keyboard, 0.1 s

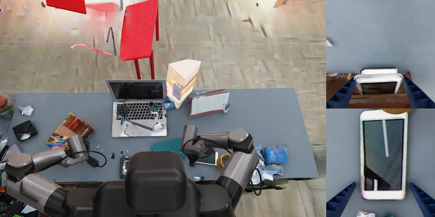R 180 1335 287, 24 97 -3, -15 0 -99, 100. L -458 1305 295, -26 95 17, -54 0 -84, 76. Camera 1351, 0 92 39, 100 0 0

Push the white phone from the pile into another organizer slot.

R> f1 L> a3 f1 w2 x42
